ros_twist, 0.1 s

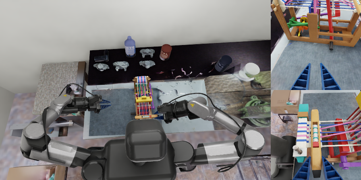R 237 -128 174, -1 71 -70, 100 1 -1, 21. L 345 179 151, 15 -85 -50, -99 -17 0, 17. Camera 21 -1 1133, 39 -1 -92, -6 -100 -2

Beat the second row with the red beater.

right_twist: {linear: {x: 0.000, y: 0.000, z: 0.000}, angular: {x: 0.01, y: -0.03, z: 0.02}}
right_gripper: {position: 0.035}
left_twist: {linear: {x: 0.000, y: 0.000, z: 0.000}, angular: {x: 0.00, y: 0.00, z: 0.00}}
left_gripper: {position: 0.017}
